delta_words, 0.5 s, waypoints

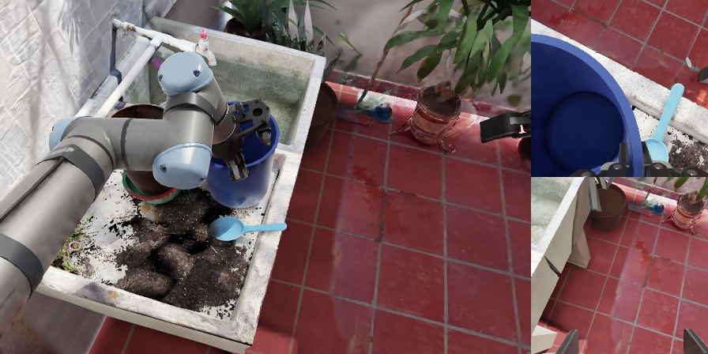R 391 464 405, 0 88 48, 100 -3 5, 87. L -49 672 484, 23 97 13, 24 7 -97, 13. Camera 884, 0 82 57, 100 0 0

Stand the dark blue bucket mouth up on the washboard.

R open 1 L down 10 near 3 tipaway 0 close 13
